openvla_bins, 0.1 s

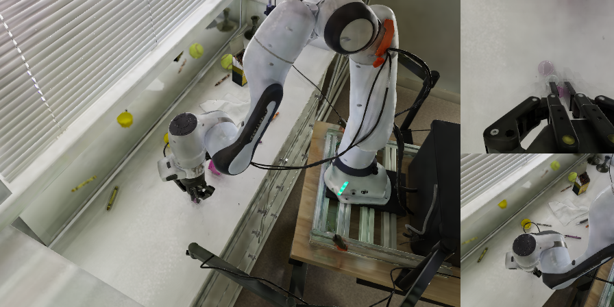R -107 139 1144, 1 62 79, 90 33 -28, 15. Camera 1004, 1 -62 -78

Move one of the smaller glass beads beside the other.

128 128 128 128 128 129 0
